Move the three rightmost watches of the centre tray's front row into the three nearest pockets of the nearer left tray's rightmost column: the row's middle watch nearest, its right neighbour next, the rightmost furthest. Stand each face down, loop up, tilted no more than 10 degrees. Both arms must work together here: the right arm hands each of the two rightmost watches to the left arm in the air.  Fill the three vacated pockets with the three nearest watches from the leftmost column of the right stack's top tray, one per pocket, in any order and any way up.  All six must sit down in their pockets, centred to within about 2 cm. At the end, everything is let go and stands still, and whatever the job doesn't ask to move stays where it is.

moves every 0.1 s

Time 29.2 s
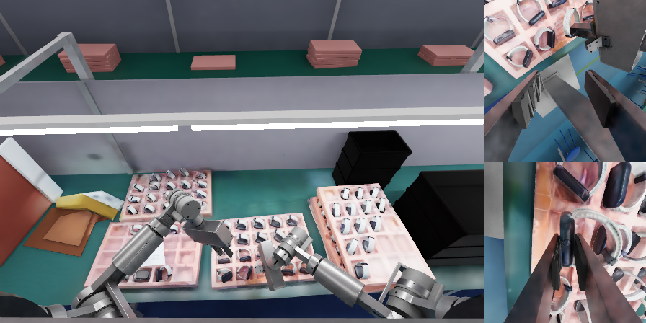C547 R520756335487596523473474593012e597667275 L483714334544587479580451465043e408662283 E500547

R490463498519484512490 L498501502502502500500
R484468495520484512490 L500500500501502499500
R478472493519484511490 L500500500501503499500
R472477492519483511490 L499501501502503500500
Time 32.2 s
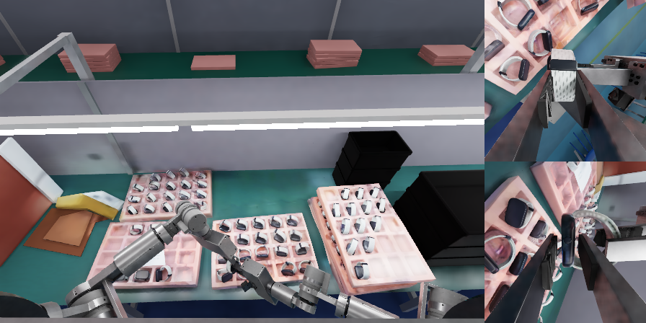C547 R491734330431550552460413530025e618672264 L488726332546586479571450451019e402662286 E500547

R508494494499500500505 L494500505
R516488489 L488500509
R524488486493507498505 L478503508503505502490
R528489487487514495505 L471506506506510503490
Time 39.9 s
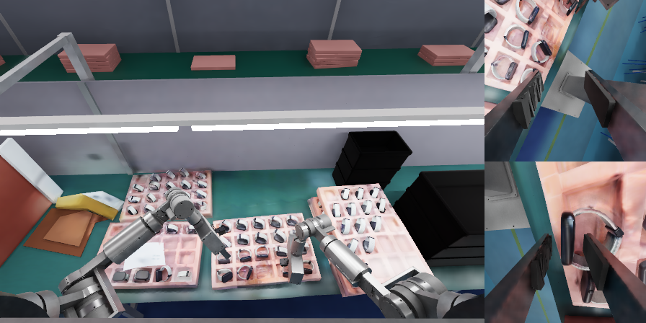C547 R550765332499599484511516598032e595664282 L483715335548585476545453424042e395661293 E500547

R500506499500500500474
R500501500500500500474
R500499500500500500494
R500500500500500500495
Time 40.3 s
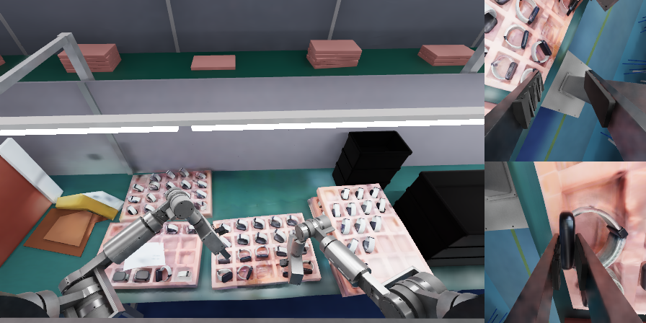C547 R550766332499599484511516598012e595664282 L483715335548585476545453424042e395661293 E500547

R500500500500500500495
R500500499500499500495
R500500500
hold
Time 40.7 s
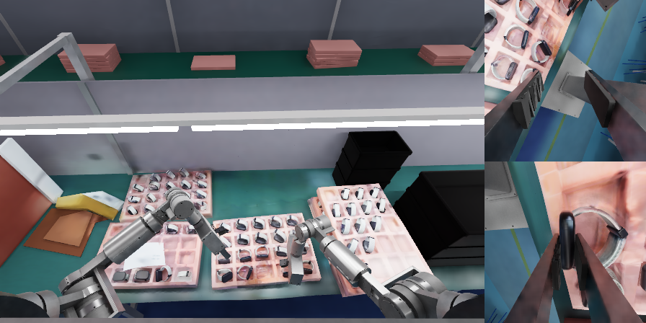C547 R550766332499599484510516598012e595664282 L483715335548585476545453424042e395662293 E500547

R500493500 L500500499500499500500
R500486500 L501500499499497501500
R499476500503498501490 L500500499498496501500
R499469500507495503490 L500499500498496501500
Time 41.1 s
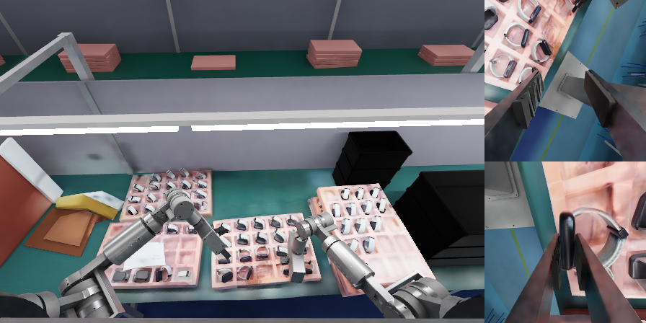C547 R549758332498599488507512599012e597665277 L483715335548585476549452427042e395662292 E500547

R492465499514489506490 L500499500498496501500
R484462499520484509490 L500500499499496501500
R473470496521482509490 L500500499499496502500
R464479495521483509490 L501500499498496501500
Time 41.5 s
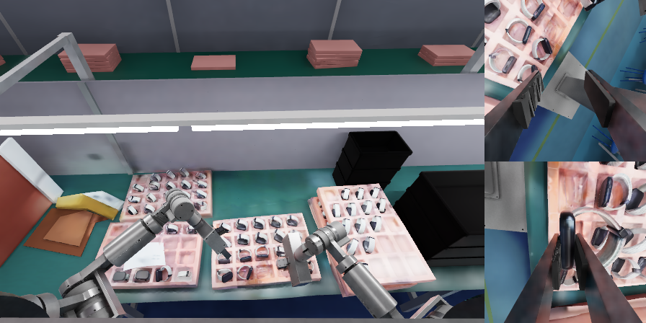C547 R539743333484597516484481597012e605670261 L483715335547585477554452431042e396662291 E500547

R458484495521483510490 L501499499498497501500
R457489494521483509490 L500499499498497502500
R457490494521483509490 L500500500498496501500
R457490494520482509490 L500500500499496501500
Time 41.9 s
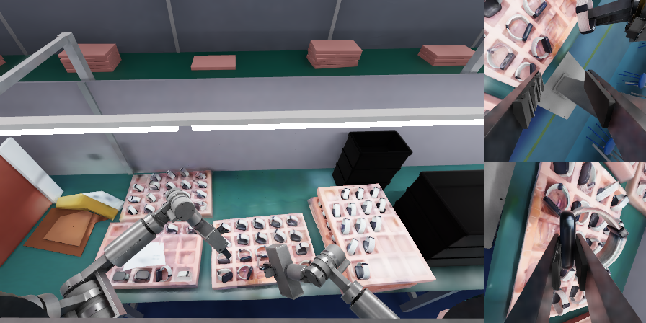C547 R519737332462583540466447578012e612671252 L483715335547585477558451436042e397662291 E500547

R457492494521482508490 L500500499499496501500
R456492495522483509490 L500499499498496501500
R458495494520484509490 L500499499498496501500
R458497495520483508490 L501500500498496501500
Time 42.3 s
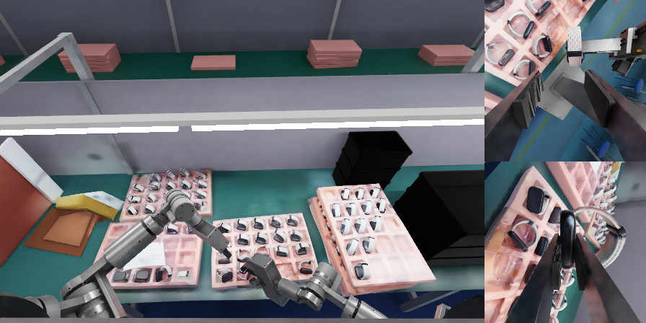C547 R499733330439560552460420545012e616672253 L483715335547586478563450441042e398662290 E500547

R468499497515487505490 L500500500498496502500
R477500498511491504490 L500499500499496502500
R489499498505496502490
R498500500
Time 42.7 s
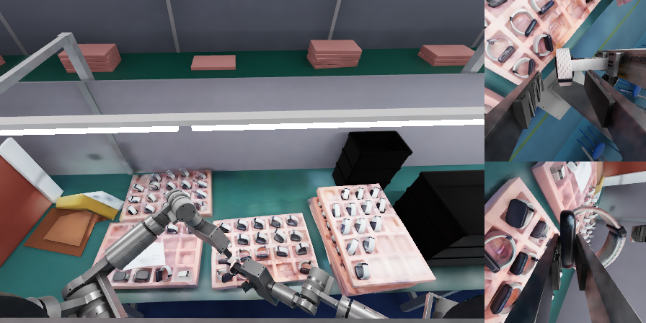C547 R492733329431550552460414530012e616672258 L483715335546586478566451444042e398662289 E500547

hold
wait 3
L504508496498498500500
L508515493497495501500
L510519493498495502500
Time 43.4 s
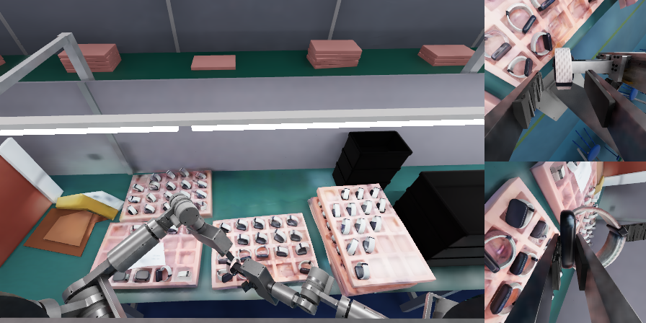C547 R491733329431550552460414530012e616672258 L485719333546586479570450448042e400663287 E500547

L511521493498496501500
L508516494
L506511496
L503505498500501500470
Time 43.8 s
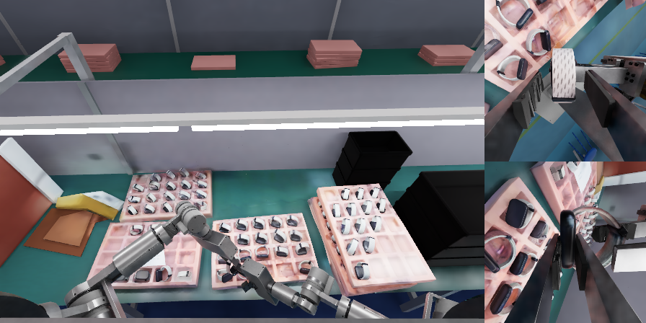C547 R491733329431550552460414530012e616672258 L489725331546586478571449451032e402663286 E500547

L501501499500501500470
L500500500500500500491
L500499500500500500493
L500499500500500500493
L500500500500500500493
R500500499500500500516
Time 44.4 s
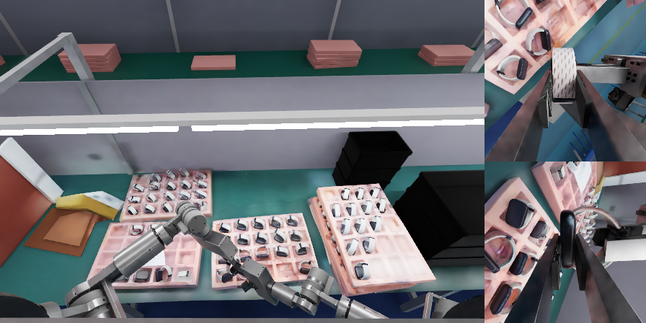C547 R491733329431550552460414530017e616672258 L489726331546586478571450451019e402662286 E500547

R500500499500500500516 L500500500500500500504
R509494494500500500505 L493500506
R517488488 L485500511500500500490
R531488486492507497504 L474504514504507502490
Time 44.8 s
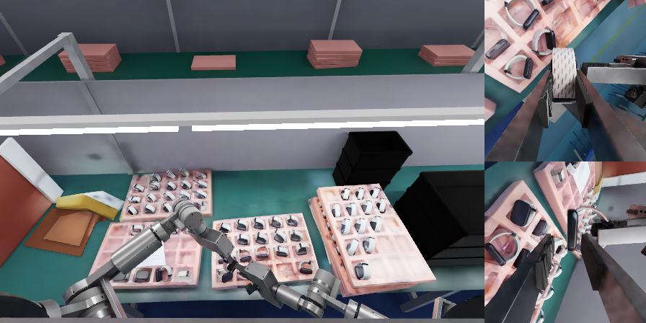C547 R495730327431550552460414530028e620672255 L486726333546586478571449451019e400663287 E500547

R543489487485514494500 L465508515508514504504
R546499498482517493500 L461511515510518505500
R548509509479519492500 L459513514511521506490
R548510513479520492500 L459513514512522506504
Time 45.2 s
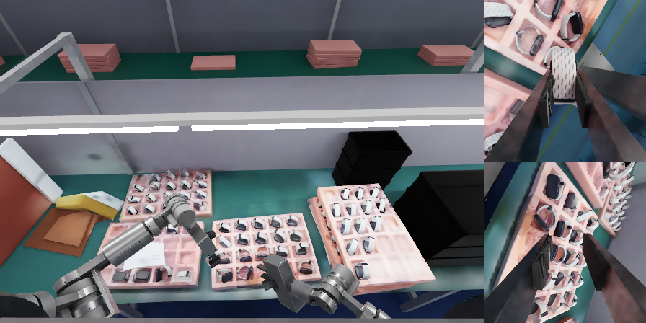C547 R518731326455575548464435567031e619671244 L467731340532593481554466423019e390662293 E500547

R547509513480520492500 L459513514512522505500
R548510513479519492500 L458515513511521506490
R548510514479519492500 L459517513511521506490
R548510515480520492500 L462521513512522506504
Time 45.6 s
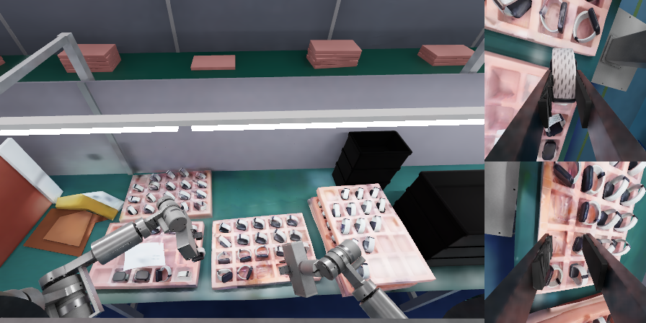C547 R541737331478593530481466592031e611670249 L450738346519598490526485405019e380662296 E500547

R548510515480520492500 L463524512512522506500
R545514514480519492500 L468525510510519505490
R543519514480519491500 L472526509508515505490
R536527512481519492500 L480521506504508503504
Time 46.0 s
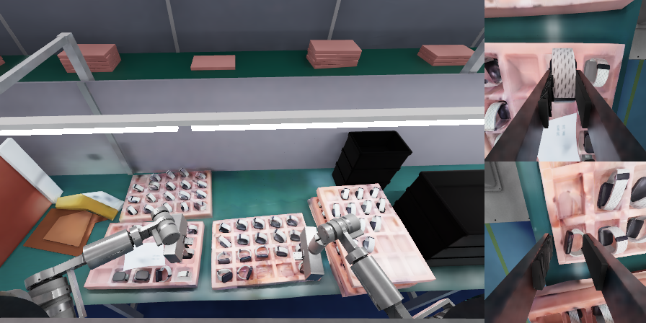C547 R560745336497600502508498600031e605669265 L437749351511599500501500400019e372662295 E500547

R529533511482518493500 L487515503
R520528508489510496500 L494507501500500500490
R511519507498502499500 L498501500
R506510502 L499500500500500500504
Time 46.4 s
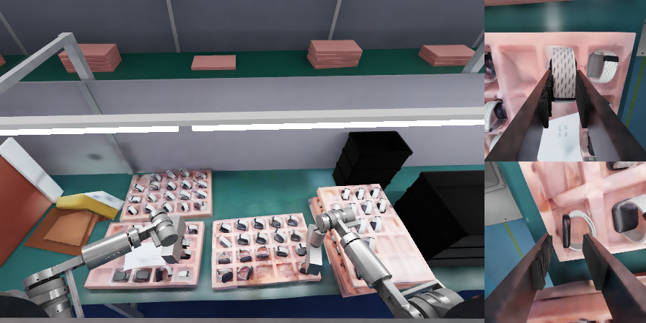C547 R568756339501599490520510597031e603667276 L435751351510599500501500400019e371662295 E500547

R502502499
L500500500500500500490
hold
R502508499499501501500 L500509501500500500504
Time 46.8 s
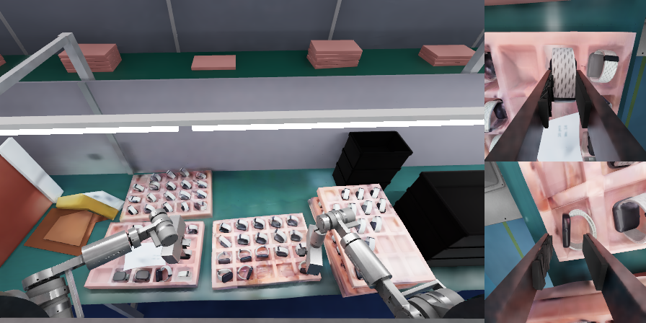C547 R568757339501599489520510597031e604667277 L435752351510599500501500400019e371662295 E500547

R503517498498502502500 L500517501
R503521497498502502500 L500522500500501500490
R502523496498501502500 L500527499500501500504
R501518497 L500521499
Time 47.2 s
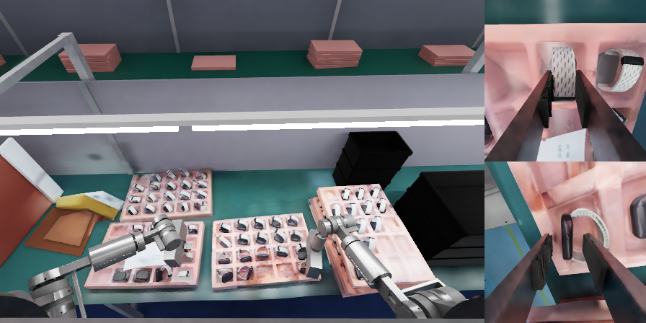C547 R569765338498599487522514597031e605667278 L435761351511599500500500400019e374662295 E500547

R501513498 L500514500
R500506499500500500475 L500508500500500500507
R500501500500500500475 L500505500
R500500500500500500495 L500502500500500500514
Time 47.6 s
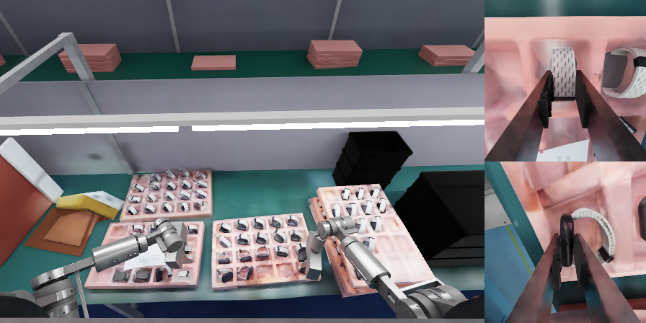C547 R569768337497599486522514597012e605667279 L434766351510599500500500400024e376662295 E500547

L501500500500500500510
R500500500500500500495
hold
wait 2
R500492500 L500493500
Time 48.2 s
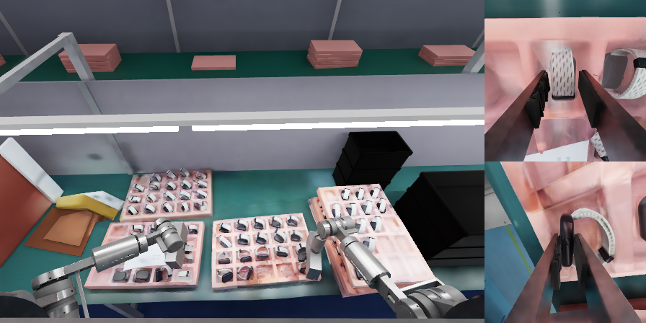C547 R569767337497599486522514597012e605667278 L435765351510599500500500400030e375662295 E500547

R500485500 L500486500
R499474500504497502490 L500475500498497499512
R499463500507494503490 L500466500497494498512
R485460498514488505490 L502454500495487495500
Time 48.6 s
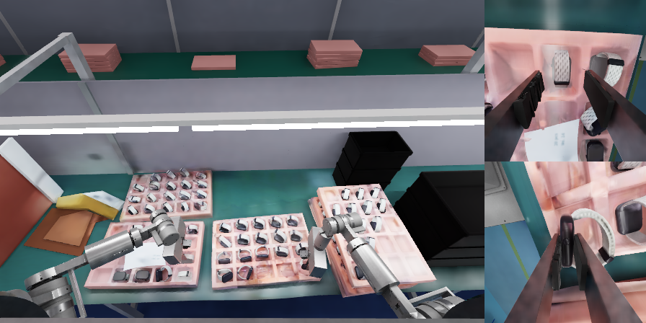C547 R567754338494600495514505599012e608669270 L435752351513599497508496400041e372662295 E500547

R469456497521482508490 L505444499491481492500
R455470492522480508490 L516446496490480492500
R445481492523480508490 L527446493490479492500
R443486490521481508490 L540458488491479492500
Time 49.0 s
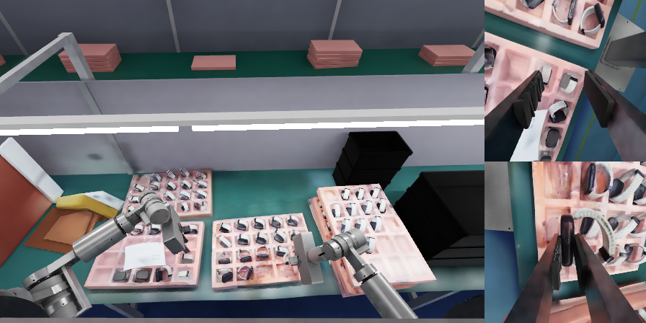C547 R546741337478594526486470595012e612671253 L444729348527596488537478410041e372662294 E500547

R442488490521481508490 L549468484491479492500
R442488490522481508490 L553477481490480491500
R443488490522480507490 L556483481490480491500
R443490490521480507490 L552485482490481493500e536504479
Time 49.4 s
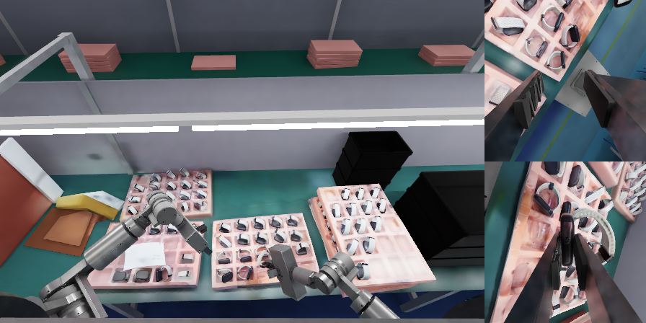C547 R519735333456576547467437570012e616671247 L467719340543589486560460430041e385665288 E500547

R441491491522481508490 L549486482491482493500e534503477
R446495492520482507490 L536490486494487495500
R449497492519483506490 L523494490496493497500
R461498495515487505490 L512497496498496498500
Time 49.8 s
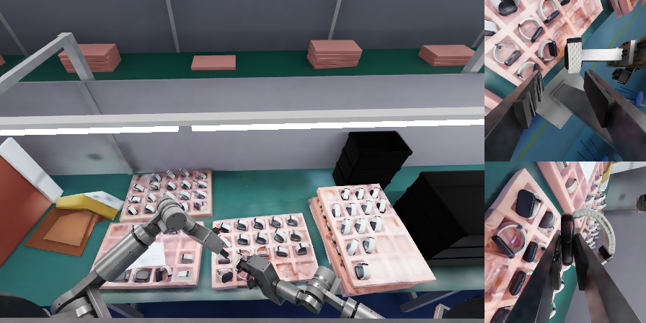C547 R496733330435555553461416538012e616672253 L481716335551585487567451445041e394665282 E500547

R475500496509491503490 L502499499
R488500499505496501490
R498500500
hold
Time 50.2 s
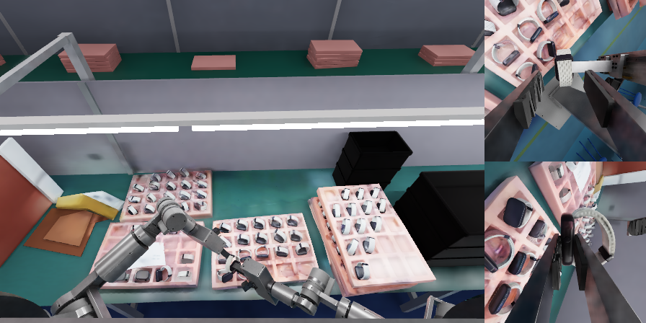C547 R491733330431550552460413530012e615672256 L481715335552585487568450446041e394665281 E500547

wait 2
L505507498499498501500
L510514496498497501500
L513518495498497501500
L513519496499497501500
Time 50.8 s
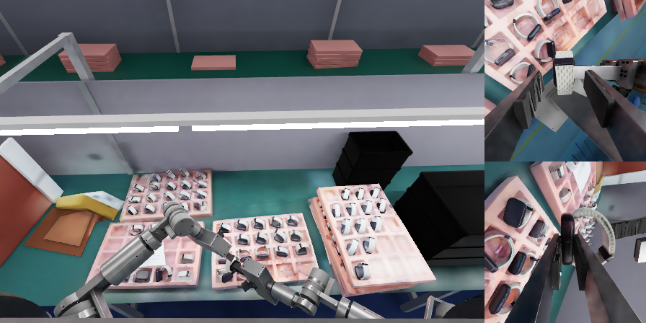C547 R491733330431550552460413530012e615672256 L485722334551585488571450450041e397665280 E500547

L509514496
L506511497
L504505499500500500471
L501500500500500500471
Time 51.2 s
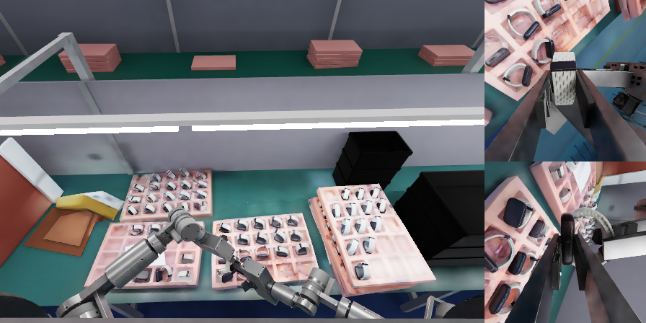C547 R491733330431550552460413530012e615672256 L488726333551585488571450451021e399665279 E500547

L500500500500500500491
L500500500500500500493
L500499500500500500493
L500499500500500500493
R500500500500500500516
R500500500500500500516
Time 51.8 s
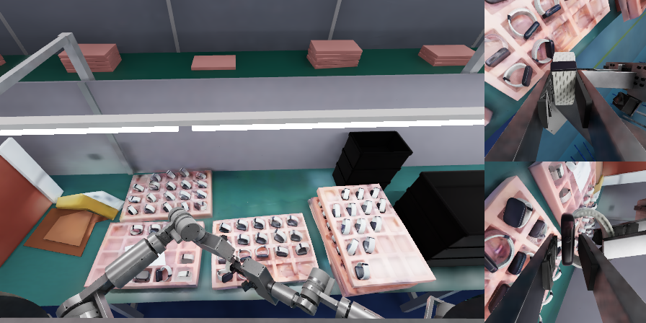C547 R491733330431550553460413530025e615672255 L487726333551585488571450451019e399665279 E500547

R508494494500500500505 L496500503
R516488488 L492500506
R528485485495509503515 L487500510500501500490
R537483484490518505515 L484501512501502501490
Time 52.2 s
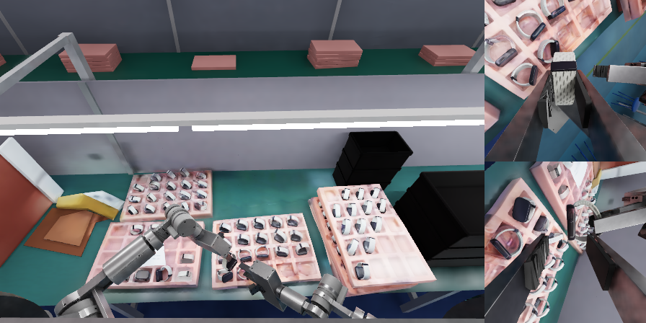C547 R498728326433550555464413534039e620671247 L484726335551585487571450450019e397665281 E500547

R543488488486522507500 L479504515504507502504
R547493496485525508500 L475506517507513503500
R549494500486525507500 L473507519508514504490
R548494500486525508500 L473508519508514504490
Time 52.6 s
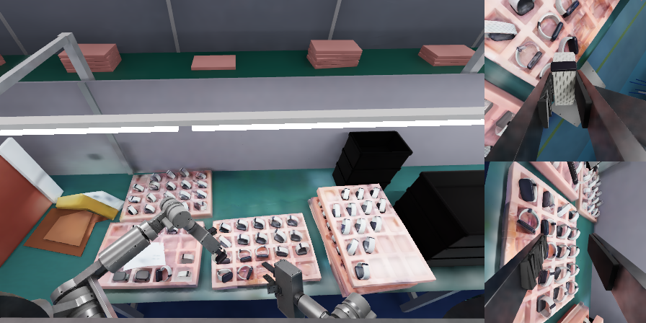C547 R521723324452557566495422563042e614662218 L473729343544589487562460433019e391664289 E500547

R549494501485526508500 L472508519508515504504
R547495501485525508500 L473508518507515504500
R548494501486525508500 L472508519507514504490
R547494501486525507500 L473507519508514504490
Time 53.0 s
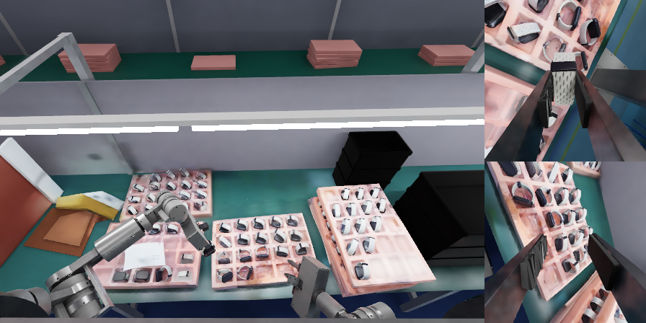C547 R543721325471568567530439574042e603653204 L461732351536593489546472416019e385662296 E500547

R547494501486525507500 L473508518508515504504
R547493501487525508500e479488495 L473509518508515503500
R547493501486525508500e484495502 L473511518508514503490
R547493503486524507500 L474513517508514504490
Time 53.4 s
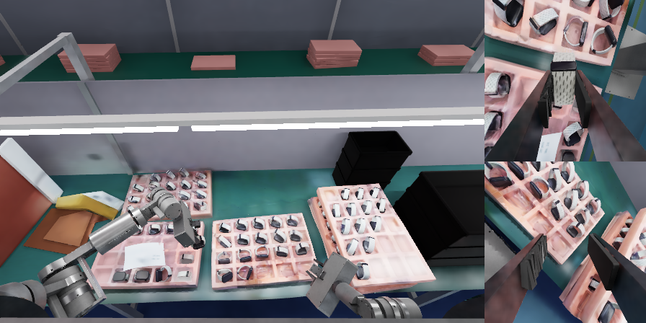C547 R561719325485579560560459569042e593648201 L451736358530595492529483406019e379660300 E500547

R547492504487525507500 L475516516508515504504
R546492503487525508500e489508520 L476518516507514504500
R547494503487525508500e501518528 L479518514507513504490
R548495505488525506500 L482518512507513504490
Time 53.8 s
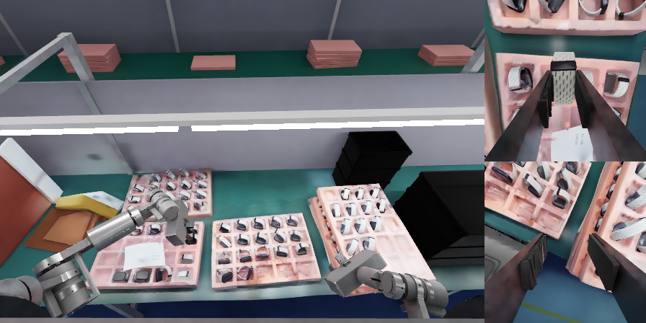C547 R585716325497590543589482543042e587651212 L440745366522597499505497400019e375659303 E500547

R548499504487526507500 L485517509504508503504
R547502505487525508500e512525545 L489514507501503501500
R545505505488523507500e528529545 L492510505500501500490
R546507507489522505500 L494507503
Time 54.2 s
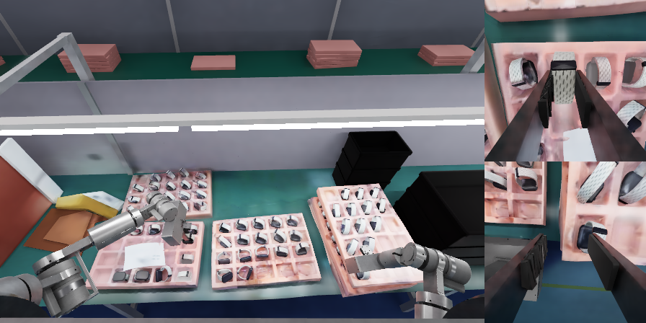C547 R605718326499597523600498509042e590660229 L435751368521598500500500400019e375658304 E500547

R535507505494513503500 L497504502500500500504
R522504505e529510505
R511503501e525507499 L500499500500500500490
R505501500
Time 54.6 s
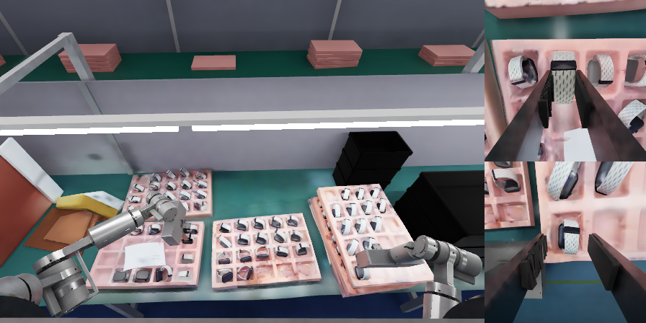C547 R613720327500598521600500502042e596664235 L435751369521598500500500400019e375658304 E500547

L500500500500500500504
hold
L500499500500500500490
hold
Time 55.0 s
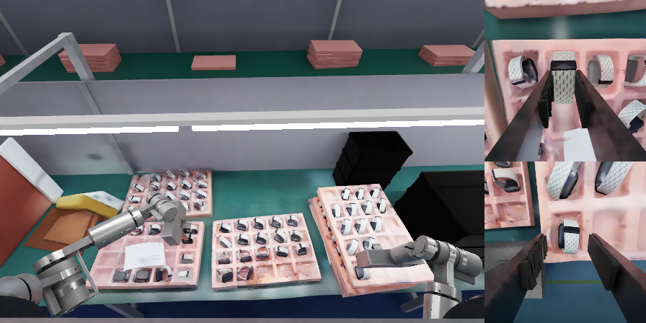C547 R613720327499598521600500502042e597664235 L435751369521598500500500400019e375658304 E500547

L500500500500500500504
hold
R502507497 L499508500500500500490
R504515495500501500500 L499517499
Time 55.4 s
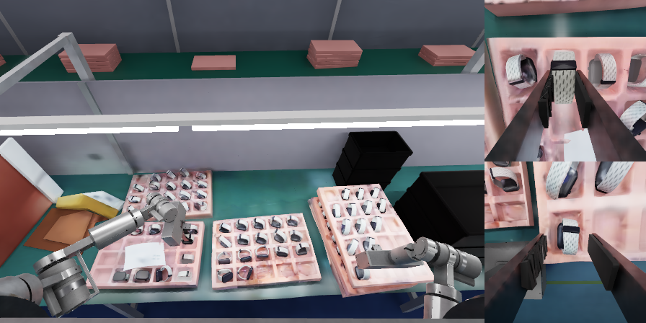C547 R614722326500598521600500502042e597664234 L434754369521598500501500400019e376658304 E500547

R504520496 L500522499500500500504
R502522499500501500500e514502494 L500526500
R501518501e516503497 L500520500500500500490
R501513501 L501513499
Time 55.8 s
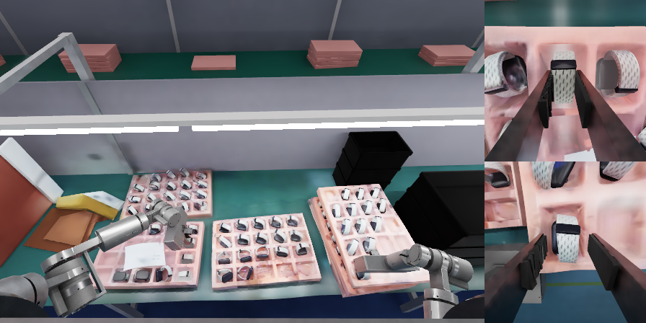C547 R615730326500598521600500500042e601664231 L434763369521598500501500400019e380658305 E500547

R500505501499500500470 L501508499500500500507
R500500500499500500470 L500504500
R500500500500500500491 L500502500500500500514
R500500500500500500493 L501500500500500500510
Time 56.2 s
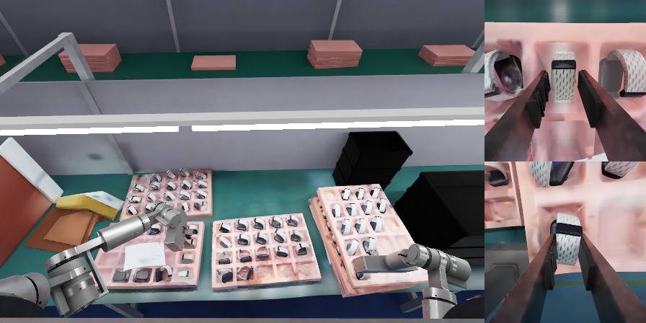C547 R615731326500598520600500500019e602664232 L434765369521598500501500400030e381657305 E500547

R500500500500500500493e506501498
R500500500500500500493e506501498
hold
hold
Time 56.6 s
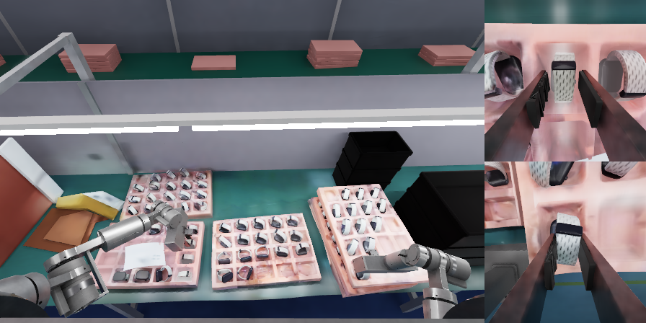C547 R615731326500598520600500500019e603664232 L435765369521598500501500400030e381657305 E500547

R500492500 L500494500
R500485500 L500487500
R499473501501496500490 L499477500500500500530
R497463501501491500490 L499469500500500500530
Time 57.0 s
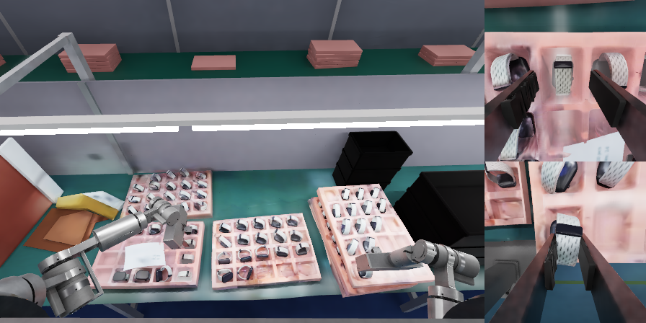C547 R614722326499598520600500505019e604665233 L435757369521598500501500400056e377658304 E500547

R475472506500483500504e515506512 L496459494501500500507
R454483510500476500500e512506515 L492451489
R446492510501473500490 L485461479
R442498511501473500490 L481471471
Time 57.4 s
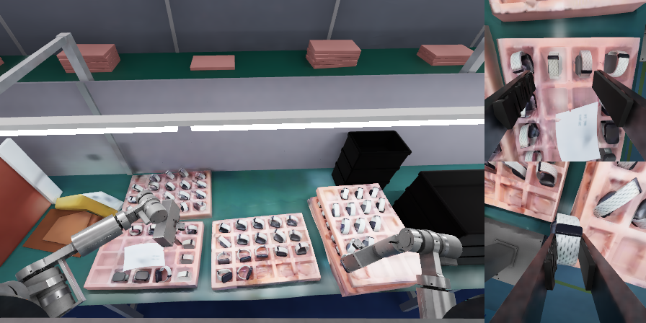C547 R594716329491598519591500541019e606667240 L430739361521598501501500400059e365660299 E500547

R442499510500474500504 L483483475
R442499510500474500500 L487491482
R442500510500474500490 L494496490
R442500510501474500490e493502532 L499500498
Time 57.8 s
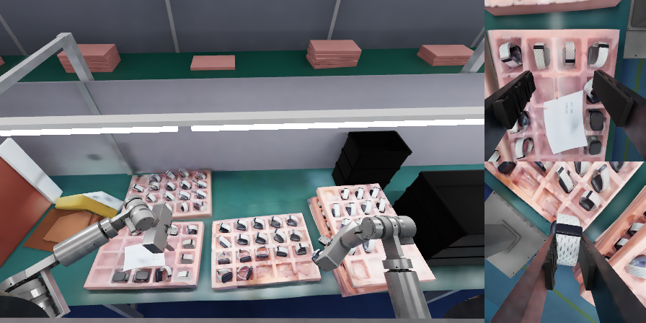C547 R568716334484598514567500574019e601668251 L426735355521598501501501400059e358661293 E500547

R442504509501474500504e493500532
R444509509500474500500
R447520506500474500490
R450530505500473500490
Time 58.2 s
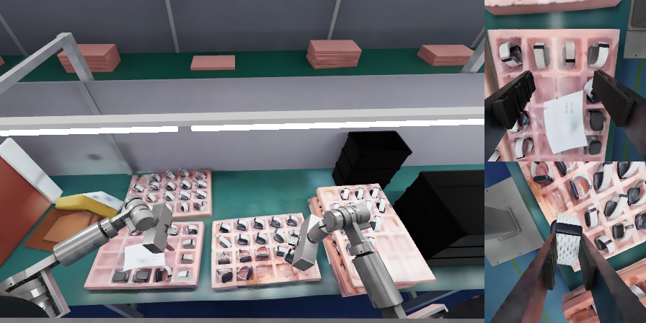C547 R544723337480598507531500595019e597667264 L426735355521598501501501400059e358661293 E500547

R458538501500474500504
R464544500500474499500
R470545499499479499490
R474539499500484500490
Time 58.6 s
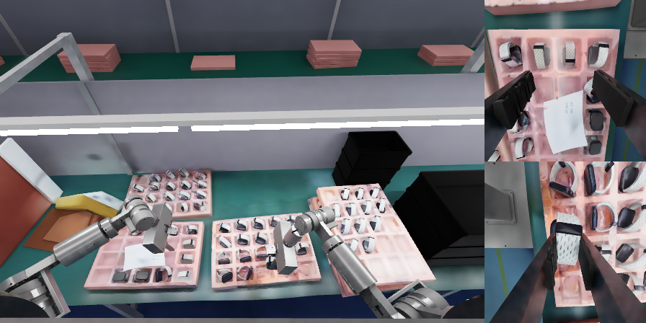C547 R528741338479598500496500600019e593665273 L426735355521598501501501400059e358661293 E500547

R481530499500491500504
R489519499
R495509499499501499490
R500502499
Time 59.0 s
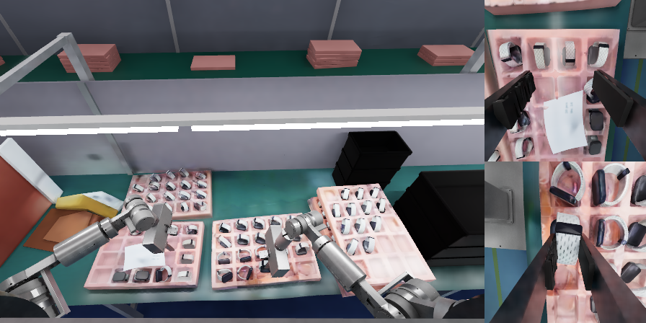C547 R523748338479598498492500600019e589663277 L426735355521598501501500400059e358661293 E500547

R502501499500500500504
R502501499
R502502499500500500490
hold
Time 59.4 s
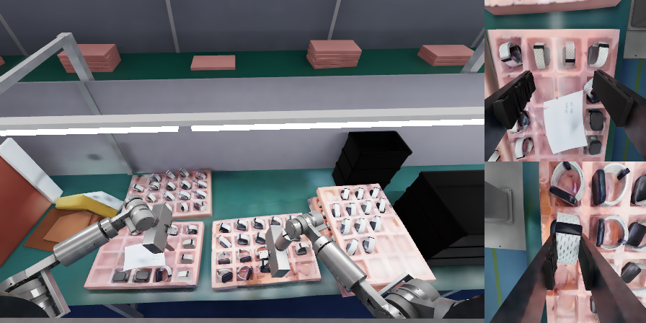C547 R523748338479598498492500600019e590664277 L426735355521598501501500400059e358661293 E500547

R501500500500500500504
hold
R500500500500500500490
hold
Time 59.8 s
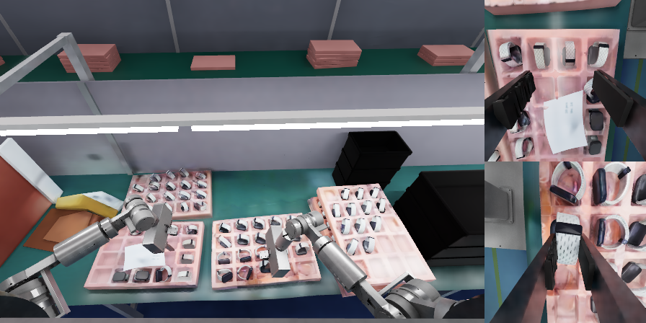C547 R523749337479598498492500600019e590664277 L426735355521598501501500400059e358661293 E500547

R500508500500500500504
R501516500
R501520500500499500490
R501523500
